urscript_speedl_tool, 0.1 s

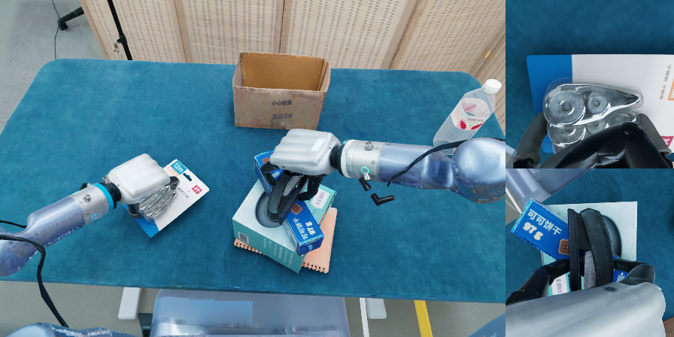R 72 534 314, -10 98 -15, -84 0 54, 48, tips 10 93 117, 2 133 142, -8 83 87, -26 81 81, -40 82 67. L -209 644 348, 13 98 -11, 69 -1 72, 82, tips 19 84 124, 32 154 135, 33 87 88, 41 86 64, 54 83 51. Camera 697, 1 83 56, 100 -1 0

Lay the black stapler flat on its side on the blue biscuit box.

speedl(in_tool([0.000, 0.000, 0.000, 0.00, 0.00, 0.00]), a=5) # right
rq_move(242) # right
set_thumb([0.000, 0.000, 0.000]) # right
set_index([0.000, 0.000, 0.000]) # right
set_middle([0.000, 0.000, 0.000]) # right
set_ring([0.000, 0.000, 0.000]) # right
set_little([0.000, 0.000, 0.000]) # right
speedl(in_tool([0.000, 0.000, 0.000, 0.00, 0.00, 0.00]), a=5) # left
rq_move(161) # left
set_thumb([0.000, 0.000, 0.000]) # left
set_index([0.000, 0.000, 0.000]) # left
set_middle([0.000, 0.000, 0.000]) # left
set_ring([0.000, 0.000, 0.000]) # left
set_little([0.000, 0.000, 0.000]) # left
